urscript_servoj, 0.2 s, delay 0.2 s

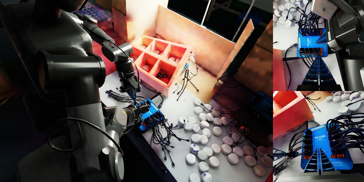R joints 18 -51 44 -121 35 40 6, 246 -203 60, 69 13 -71, -12 -95 -29, 4. L joints -58 23 -71 -100 -122 -59 -78, 250 -130 129, -4 -51 -86, -100 8 0, 2. Camera -67 -559 890, 38 48 -79, 79 -61 0
servoj([0.3082, -0.8830, 0.7750, -2.1042, 0.6151, 0.6913, 0.1074]) # right
rq_move(244) # right
servoj([-1.0083, 0.4043, -1.2355, -1.7375, -2.1234, -1.0233, -1.3615]) # left
rq_move(251) # left

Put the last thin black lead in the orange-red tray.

servoj([0.3053, -0.8931, 0.7789, -2.1195, 0.5869, 0.7136, 0.0916]) # right
rq_move(243) # right
servoj([-1.0113, 0.4197, -1.2222, -1.7628, -2.1260, -1.0278, -1.3862]) # left
rq_move(255) # left
